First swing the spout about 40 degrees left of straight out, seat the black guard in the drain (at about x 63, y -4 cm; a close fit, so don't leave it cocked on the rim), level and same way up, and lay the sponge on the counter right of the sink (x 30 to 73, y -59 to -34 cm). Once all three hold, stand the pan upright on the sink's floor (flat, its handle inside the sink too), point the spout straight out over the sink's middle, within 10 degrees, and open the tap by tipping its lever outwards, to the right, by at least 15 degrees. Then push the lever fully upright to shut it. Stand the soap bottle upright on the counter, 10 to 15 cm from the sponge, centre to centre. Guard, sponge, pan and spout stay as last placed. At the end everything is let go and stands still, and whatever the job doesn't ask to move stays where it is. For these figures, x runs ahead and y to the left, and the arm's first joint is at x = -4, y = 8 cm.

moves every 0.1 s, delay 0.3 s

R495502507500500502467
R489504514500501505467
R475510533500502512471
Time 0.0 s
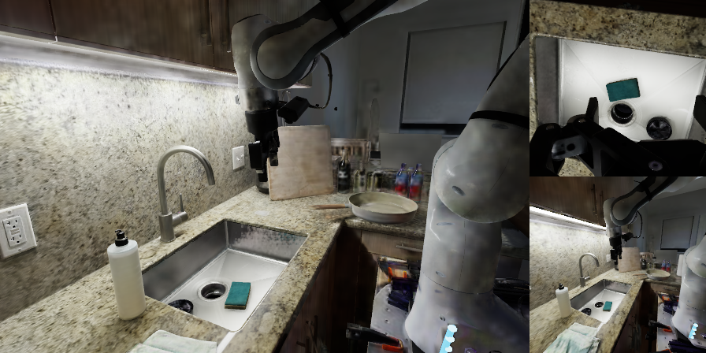C514 R502544418512598518468522408087e597448352

R463515550500503517481
R455521564499504521491
R451524571499503522500
R447524574499503523500
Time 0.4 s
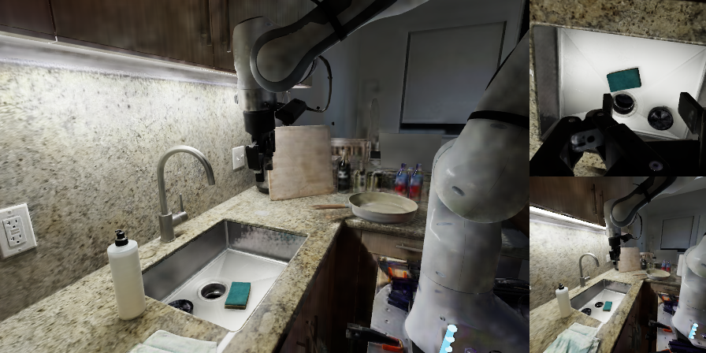C514 R497544423505598520466520408059e595447354

R444523576499503523500
R444521572499503521500
R443519569500503519500
R445516558501502513491
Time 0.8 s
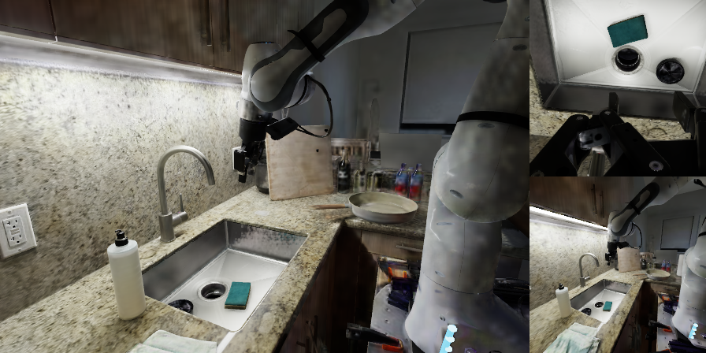C514 R483551441482596519458510410054e585447362

R446513548501500509491
R447511540501499505493
R447508535501499504500
R455506529
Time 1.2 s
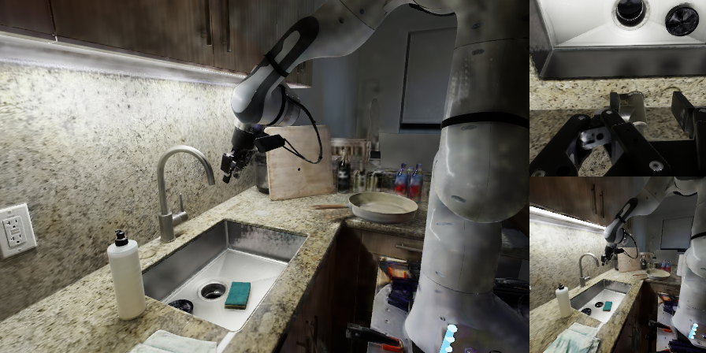C514 R469556459465592520453501412049e569449373

R463505522
R476503514
R485501509
R491499505
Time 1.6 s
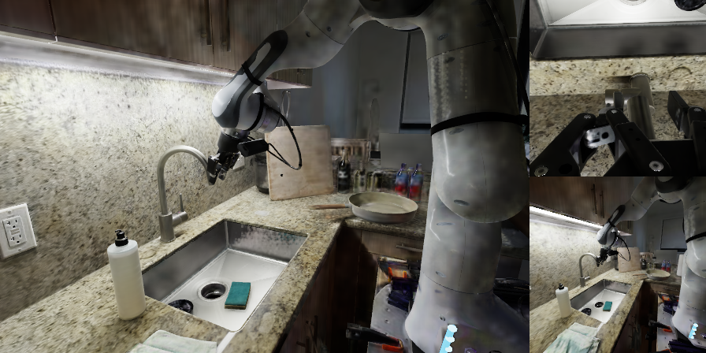C514 R457559468462590520453500412045e558454380

R494498502
R496498501
R497499501
R497499500
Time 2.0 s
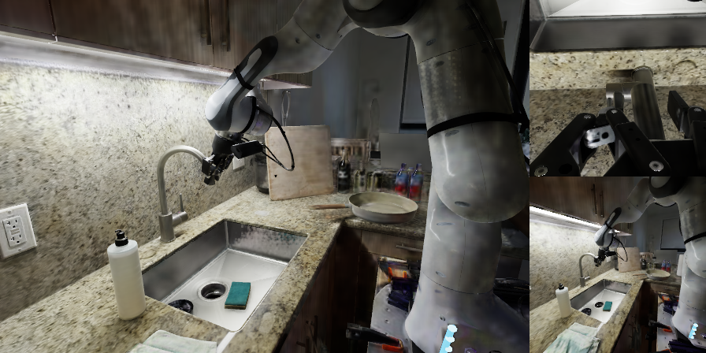C514 R453560470462590521453501412045e554456382

hold
hold
hold
hold
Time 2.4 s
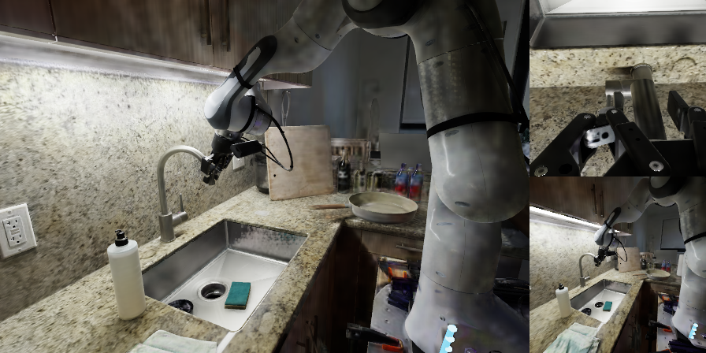C514 R452559471461590521454500411045e553456382

hold
hold
R499501492500501500491
R496501483500502500491
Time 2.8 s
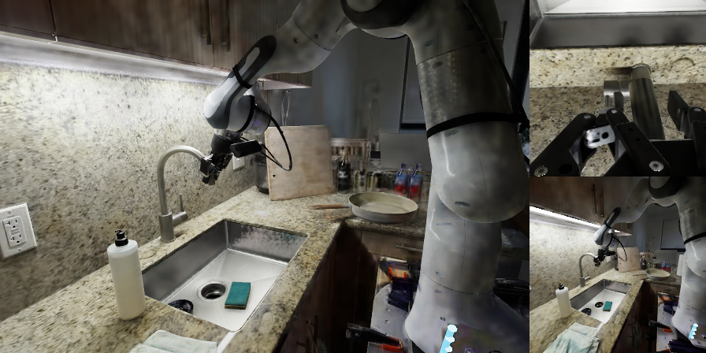C514 R451559470461590520454500411045e553456382

R489501465500504500494
R484502449501507500500
R475500439502511502500
R471498435504514504500
R466496439504516505500
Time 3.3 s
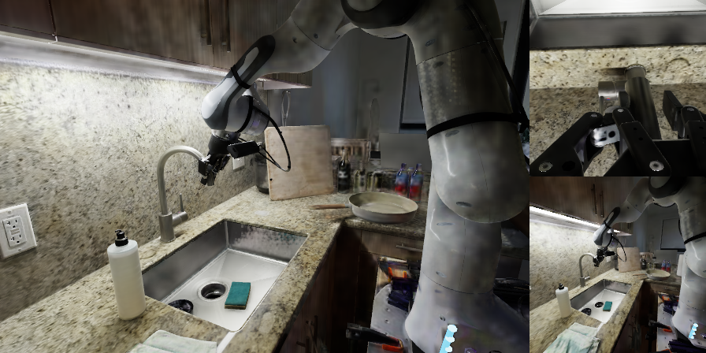C514 R449560467461590520453499412036e553456381

R464496445505517506500
R461496454504517507500
R457497462505517507500
R462498474504514506500
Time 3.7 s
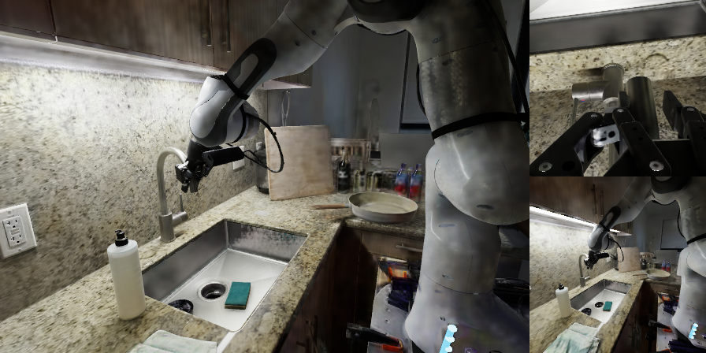C514 R438561449463589526443501418036e550456376

R467499483504510505500
R479499492503507503500
R489499498502504502500
R495499500502503501500
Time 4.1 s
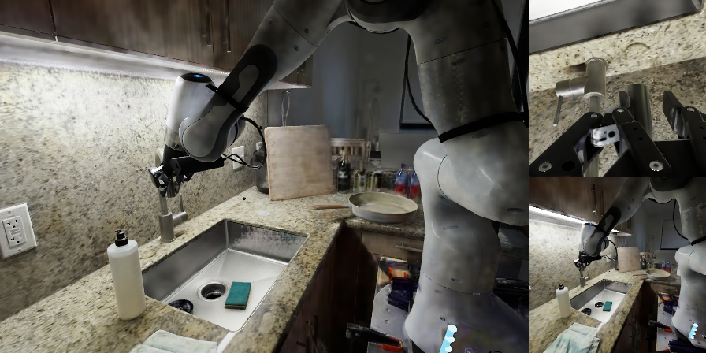C514 R427560438463587534432500426036e546457370

R498499501502502501500
R499498500
hold
hold
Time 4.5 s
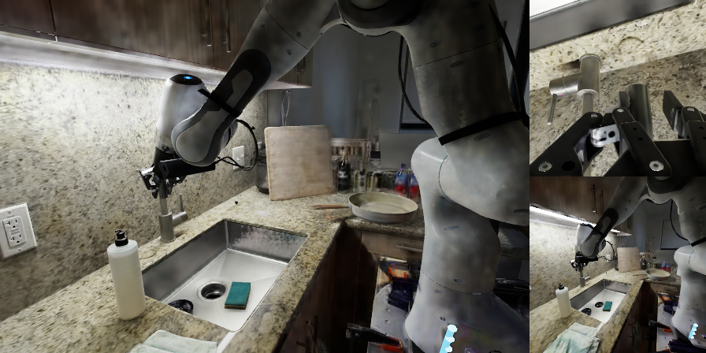C514 R423560436463586536430499429036e543459369

hold
hold
hold
hold
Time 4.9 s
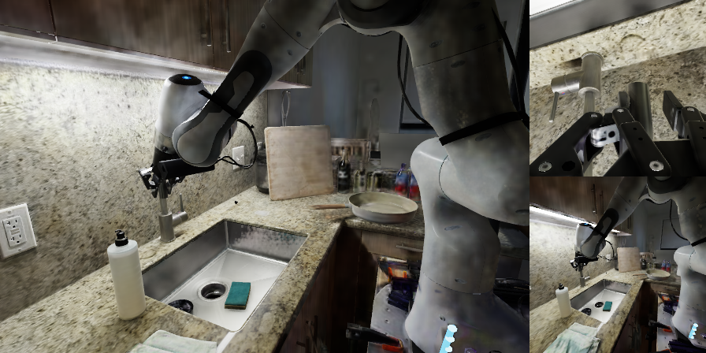C514 R423559437463585538429500430036e543459369

hold
R506500493500500500510
R512500486500500500510
R529506471499498499507
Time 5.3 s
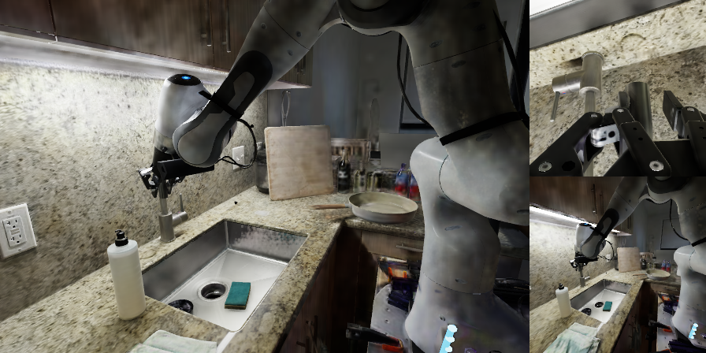C514 R423559437463585538429500430036e543459369

R546510457497495497500
R559525453492488492488
R566536453488483488488
R563550461486476485491
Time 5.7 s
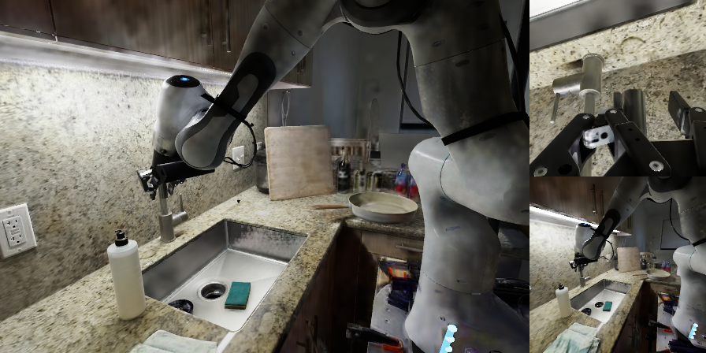C514 R425561433464585539429503430047e544458368

R546538473489480489500
R540546478489477487500
R530555481490475489500
R524569481490472489500
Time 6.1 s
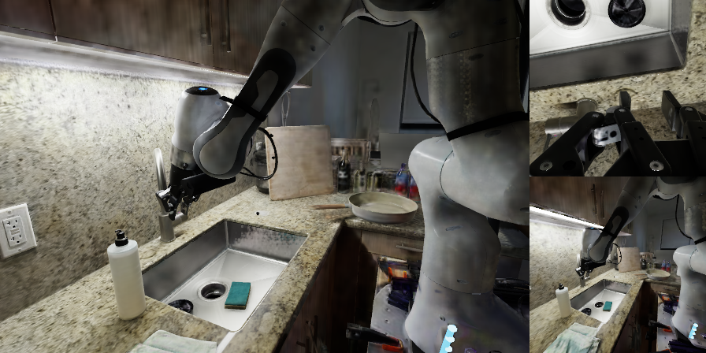C514 R440573422470592527440504420034e550455368

R512582486493471492500
R501589490496471495500
R487590496498473499500
R476589501499476501500
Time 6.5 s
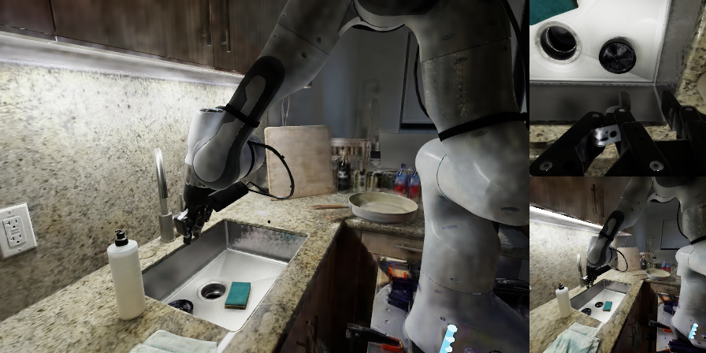C514 R449589416477597512461502408034e547457371

R462583510498481502500
R451577517498485502500
R445563523498491503500
R442552526499494503500
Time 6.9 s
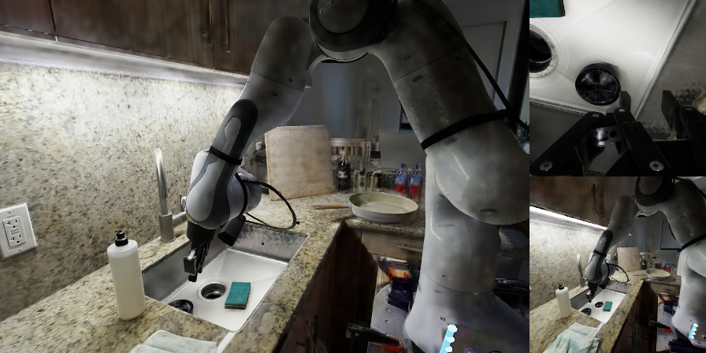C514 R449614413480598504487502401034e533469379

R452537521499496503500
R463526516499497502500
R477515511
R487507507
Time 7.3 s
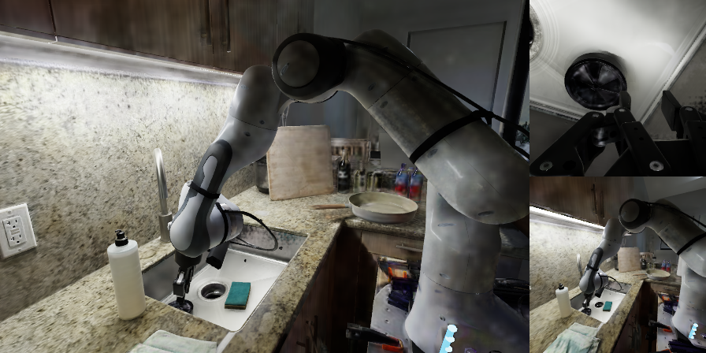C514 R436633418479598502495501400034e521486386

R494502505
R498500503
R500499502
R501500502
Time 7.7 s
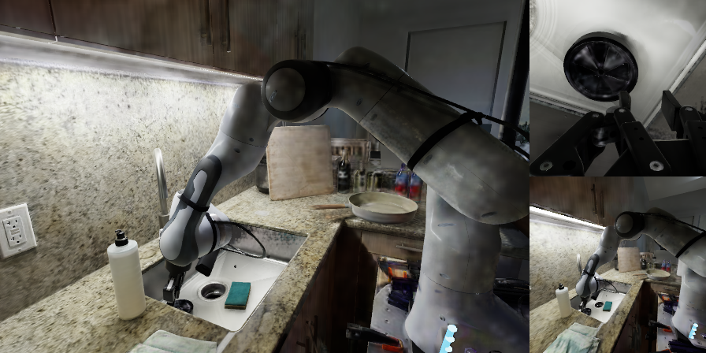C514 R429638421477597503496502400034e516494388

hold
hold
R500500498
R500500497
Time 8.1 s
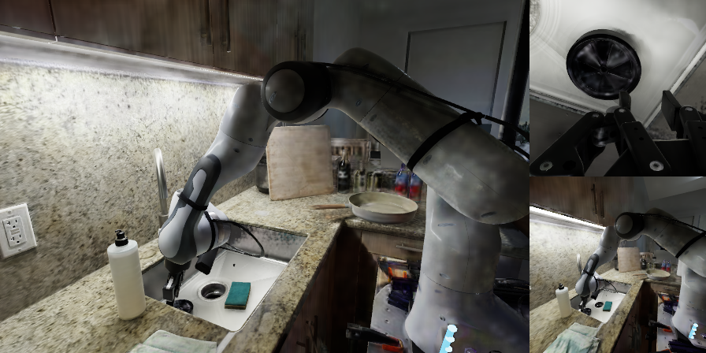C514 R429638422478597502497501400034e517494389

R500500498
hold
hold
hold
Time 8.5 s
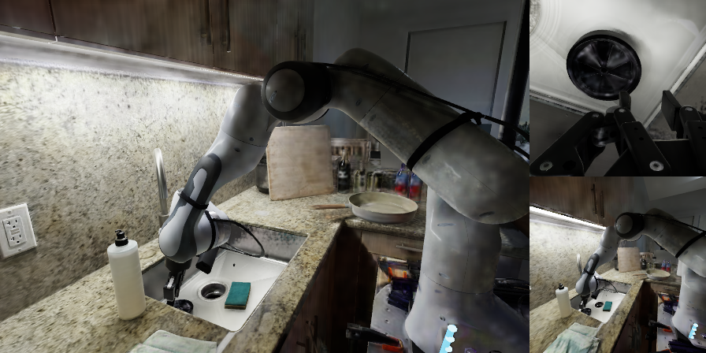C514 R429638422477597501498501400034e517494390

hold
R500510501
R500519501
R499529502
R496534503
R494534504
R493531504
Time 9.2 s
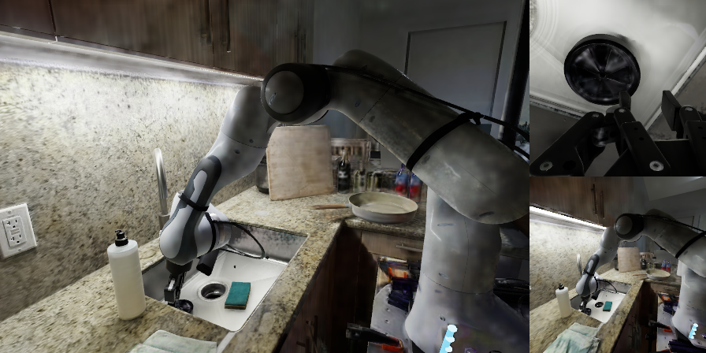C514 R430640421478598500498500400034e516496390

R492526504
R492522504
R492513504
R493507503
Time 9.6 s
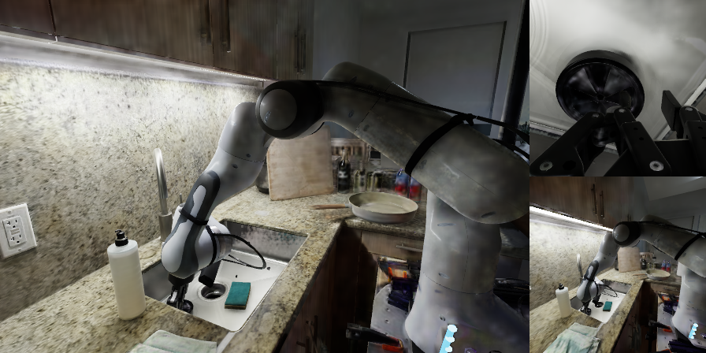C514 R430650421479598500497499400034e514503392

R493502503
R493502503
R493503503501500502465
R494503503501500502465
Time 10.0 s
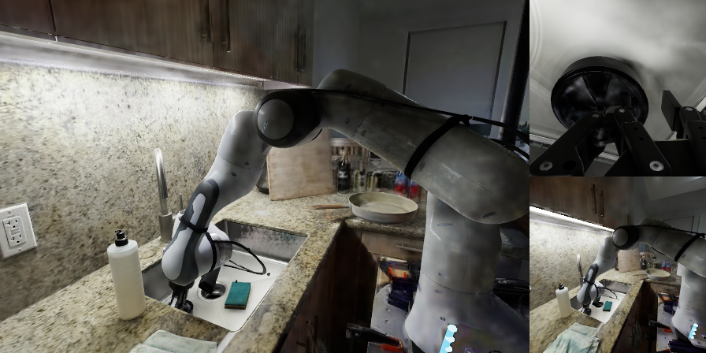C514 R430653421479598500497499400034e513506392

R496503502501500501468
R498504500501500501478
R499503497500499500488
R501501497501499500492
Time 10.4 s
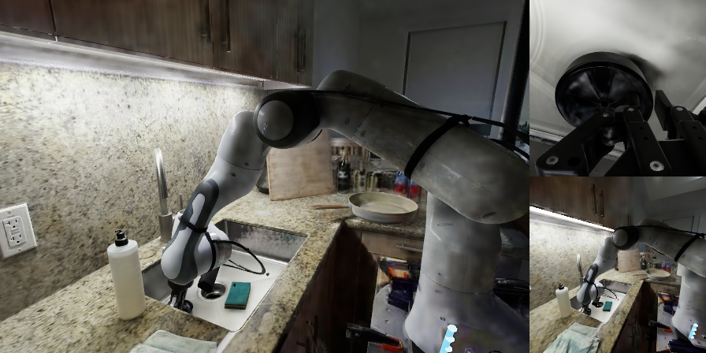C514 R429653422478598500497500400016e513507392

R501501497501499500492
R501501497501500500492
R501501497
R501501497
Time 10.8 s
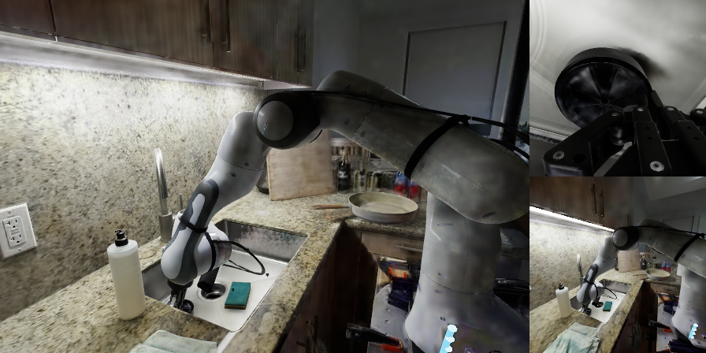C514 R428653422478597500497500400008e513507393

R501501497
R501501497
R501494497
R501487497
R501474497
R502461497
R504458498
R508459498
R512469497499501497492
R515479496498501496492
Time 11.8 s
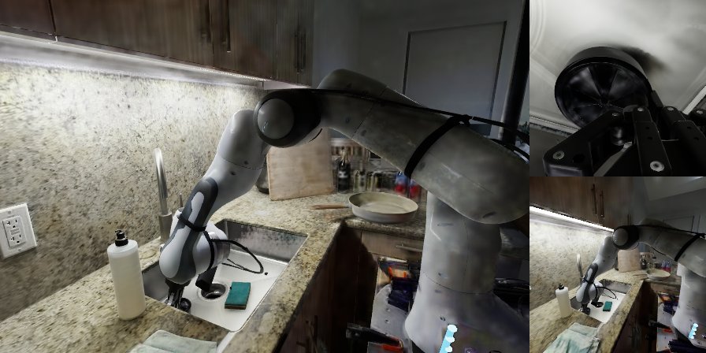C514 R426650422476597501498501400008e513506392

R515486496498501496492
R515489497498501496492
R514489497499501496492
R513488498499501497492
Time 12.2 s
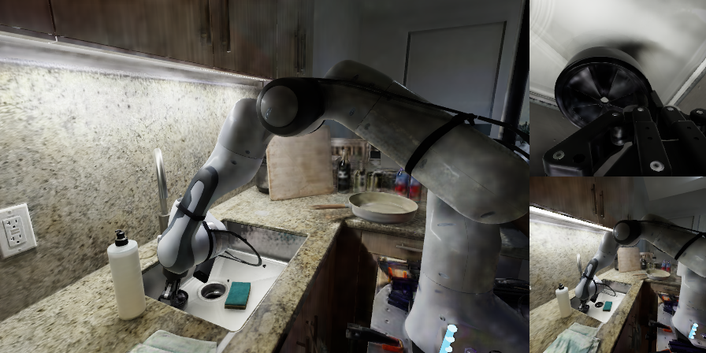C514 R425644422475597502498501400008e515501391

R511488499499501497492
R508490500
R506493501
R503498501
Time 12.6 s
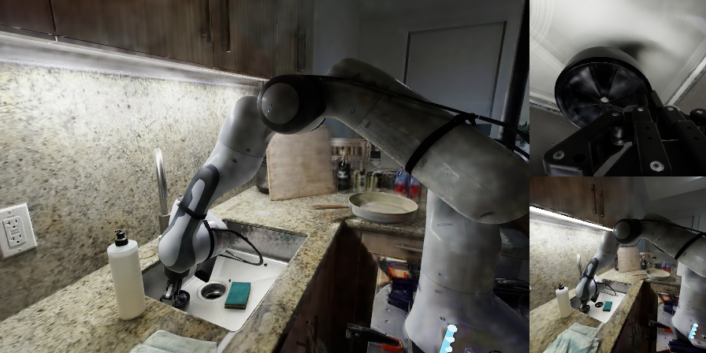C514 R427643421476597501498500400008e515499391

hold
R499504500
R497504501
R496503501
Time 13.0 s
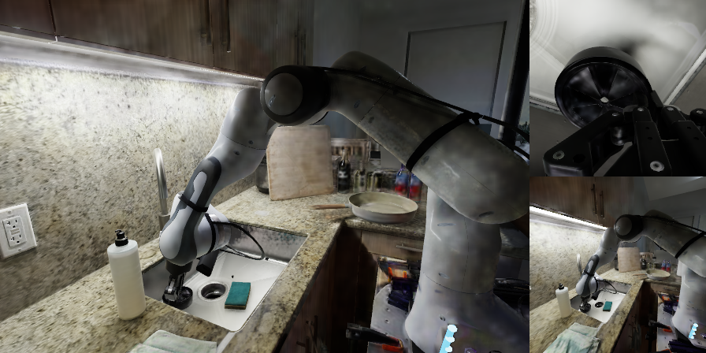C514 R429640422478598500497500400008e516496390

R496503501
R496503501
R496503501
R496503501
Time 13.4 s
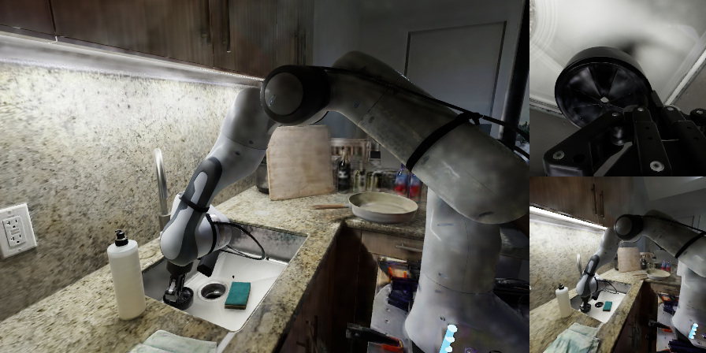C514 R430640421478598500497500400008e516496390

R496503501
R496502502
R496501502
R497501501
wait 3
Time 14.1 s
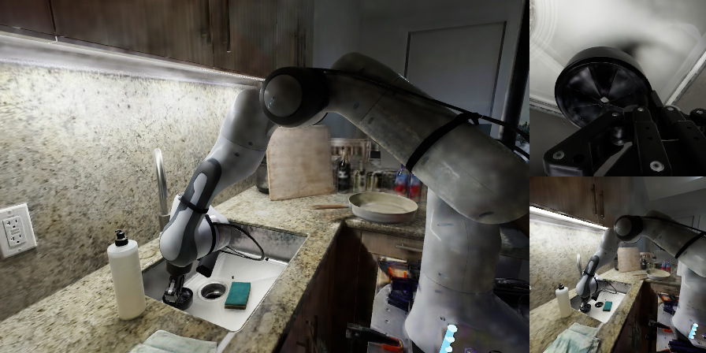C514 R429641422478598500498500400008e516497391

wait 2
R504499507500503500492
R508499514500505500492
R518499532500511500492
R527498546500517499492
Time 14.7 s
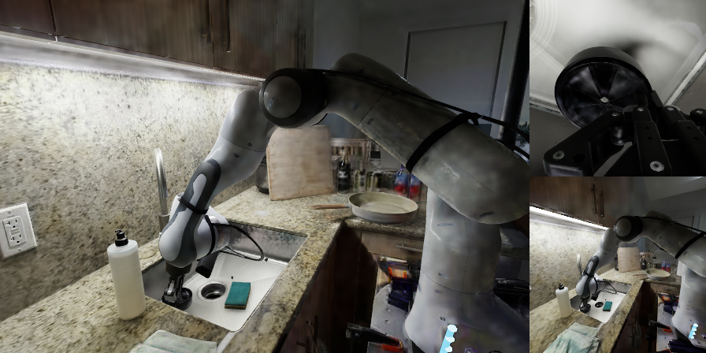C514 R429641422478598501497500400008e516497391

R535498558499521499492
R539498563498524499492
R535504552498521499492
R529510539497517500492
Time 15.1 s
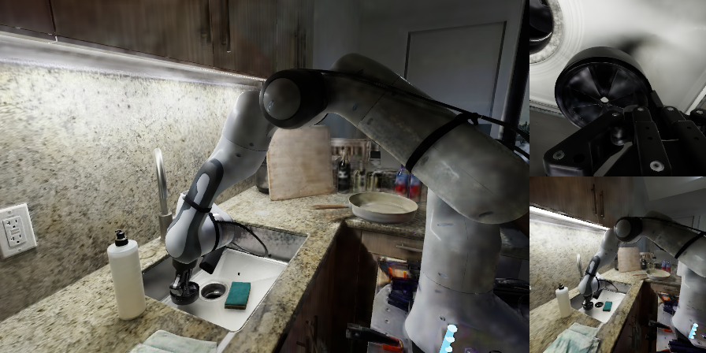C514 R433641432479598505487502401008e517497392

R519520523497511500492
R512529513497507500492
R505529507497504501492
R501526505498503502492
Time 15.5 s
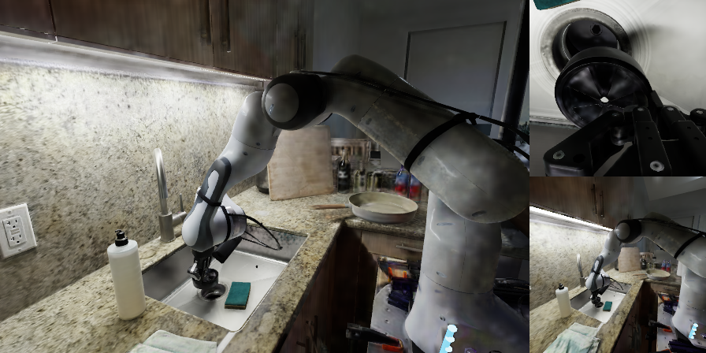C514 R443642449482598509468503405008e519498397

R499517503498502502492
R497509501498502502492
R496503500498502502492
R496500500498502502492
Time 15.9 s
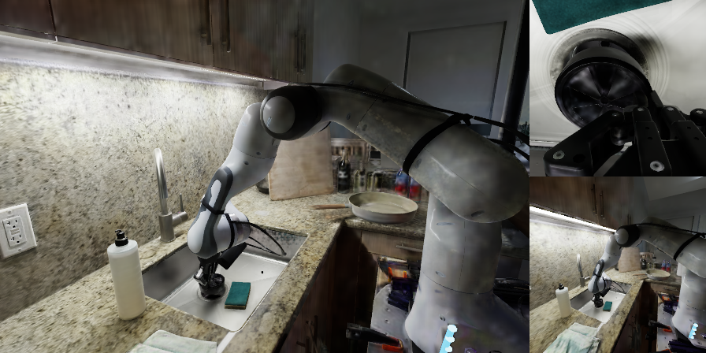C514 R446650452484598509465503406008e518503400

R498499499498502502492
R499500498497502502492
R499501498
R500501498
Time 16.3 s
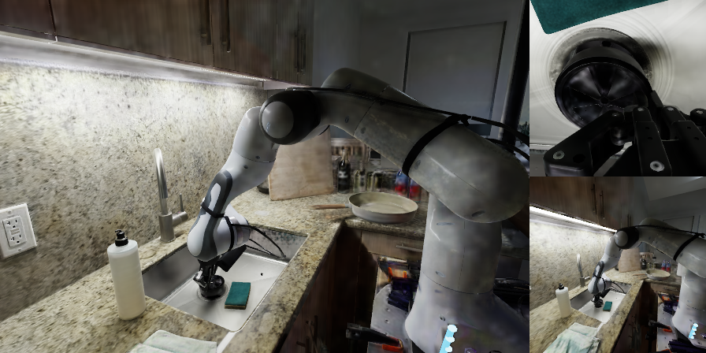C514 R446651453483598510464503407008e518505400

hold
hold
hold
hold
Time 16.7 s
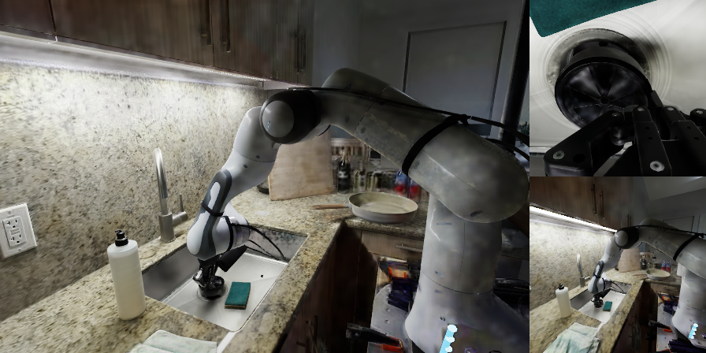C514 R445651452482598508462501408008e518505401

hold
hold
hold
hold
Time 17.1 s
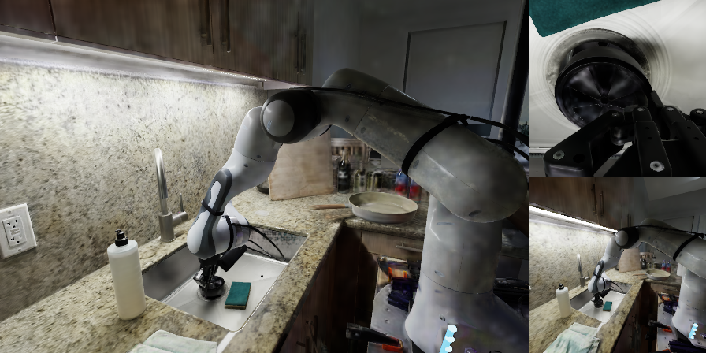C514 R445651452481598507463500407008e519505402

R500502502
R501503503
R501506505
R502508506
R501510505
R500511504
R499511502
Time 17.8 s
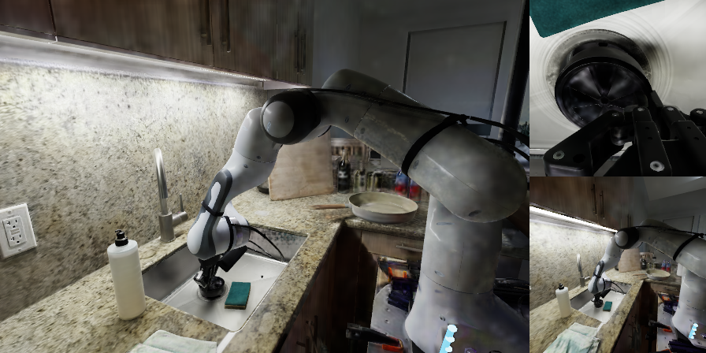C514 R446652453482598507463500407008e519506402

R498511501
R498510501
R498509501
R498506502
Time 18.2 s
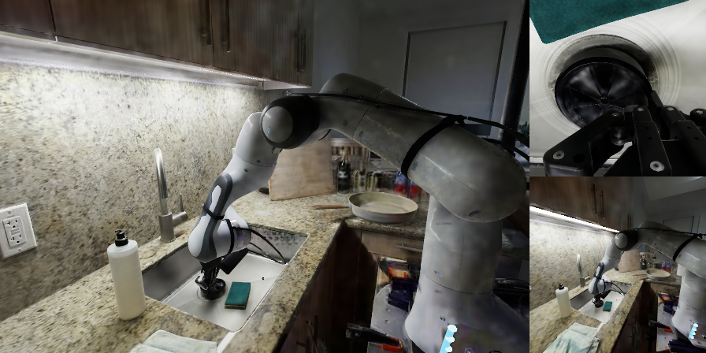C514 R446655454482598507463500407008e518508403

R498503502
R498501502
R498500501
hold
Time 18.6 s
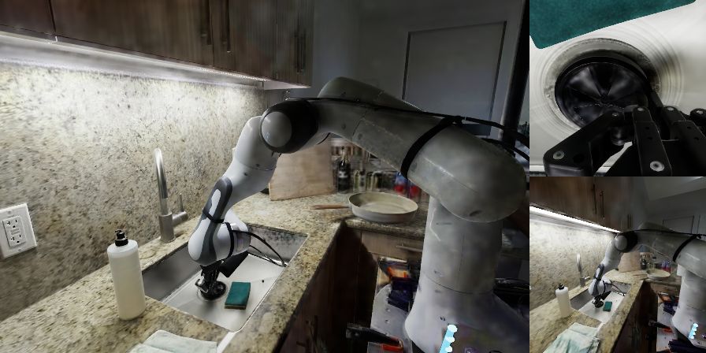C514 R446657453482598507463500407008e518510403

hold
hold
hold
R500503501
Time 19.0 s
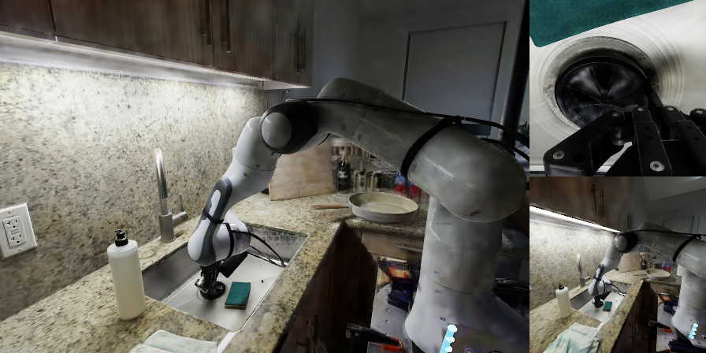C514 R446658454482598507463500407008e518511403

R500505500
R500504500
R500503500
R500502501501499500522
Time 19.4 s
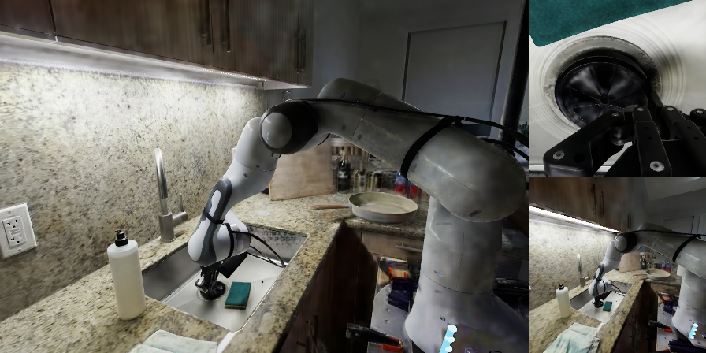C514 R446658454482598507463500407008e518511403

R500500501501499500522
R500500500500499500521
R501500500500499499511
hold
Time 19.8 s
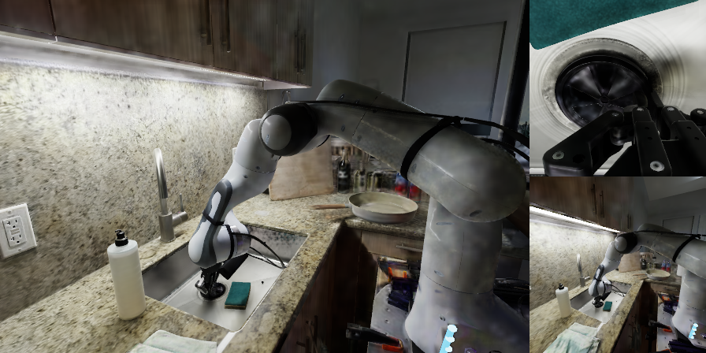C514 R446659454481598508463500407013e518512403

hold
hold
hold
hold
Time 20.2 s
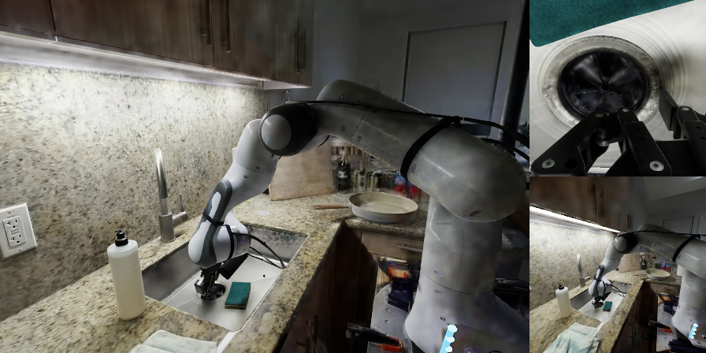C514 R445659454481598508463500407029e518512403

hold
hold
hold
R502494502
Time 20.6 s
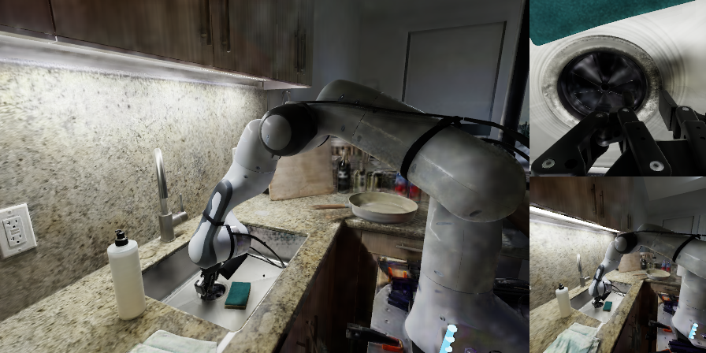C514 R446659454481598508464501407029e518512404

R503487505
R506484513500501501500
R510482520
R513487522500500502500
R514493520
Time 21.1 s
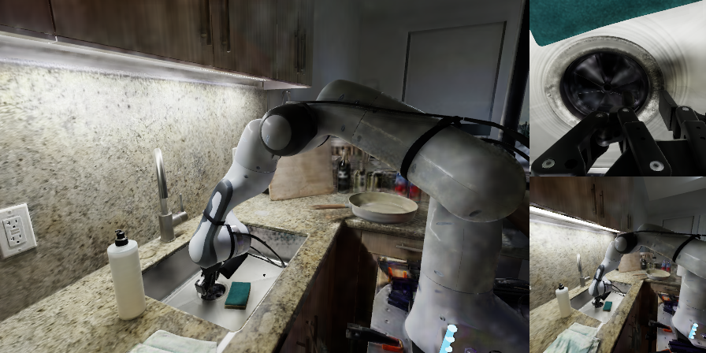C514 R446658455481598508464501407029e518512404

R509503510
R504510502
R499515496
R496518494
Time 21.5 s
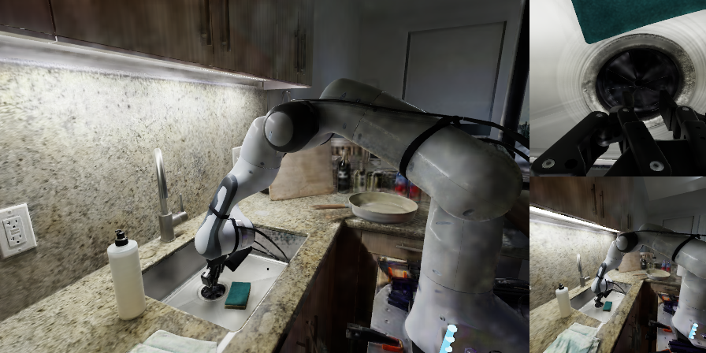C514 R450656463481598509463501407029e521511407

R494517496
R494516499
R494510501
R494506501
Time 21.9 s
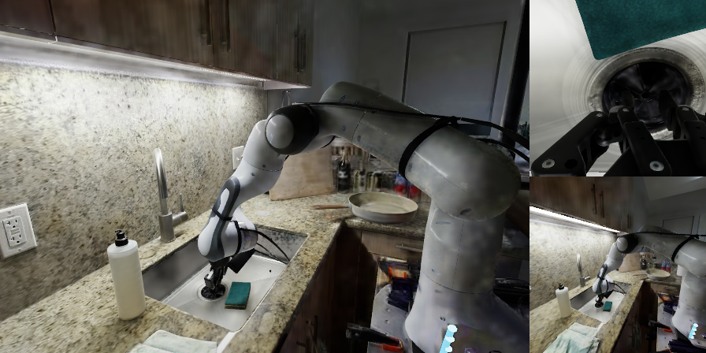C514 R451660463481598508463500407029e521513409

R494502501501500503500
R494500501501500503500
R494499500
R496500500
